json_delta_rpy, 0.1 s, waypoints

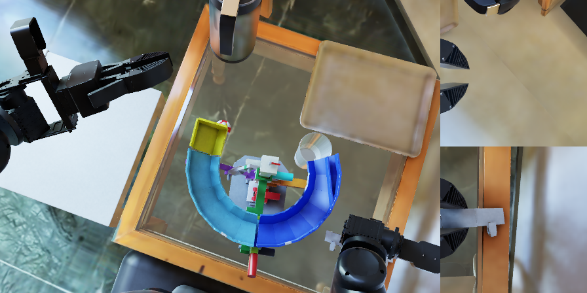R 250 -293 24, -2 -27 -96, -100 0 2, 23. L 392 179 389, 55 -83 11, -62 -32 71, 18. Camera 172 16 1086, 18 6 -98, 31 -95 0

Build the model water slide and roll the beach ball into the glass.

{"right": {"position": {"x": -0.8, "y": 0.7, "z": -0.4}, "rotation": {"roll": -0.1, "pitch": 0.0, "yaw": 0.3}, "grip": 0.00}, "left": {"position": {"x": -6.5, "y": 24.0, "z": -24.0}, "rotation": {"roll": 8.1, "pitch": 0.6, "yaw": -4.8}, "grip": 0.21}}
